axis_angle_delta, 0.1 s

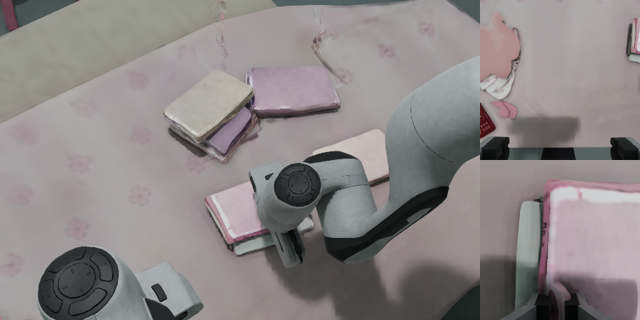R 465 -16 47, 24 -6 -97, 94 -22 25, 10. L 329 322 308, 2 0 -100, -1 -100 0, 78. Camera 128 291 1019, 43 -30 -85, -56 -83 0

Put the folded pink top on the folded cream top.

right position: 0.4 0.2 -0.3; rotation: 0.28 0.95 -0.10 0.2; gripper: 0.0
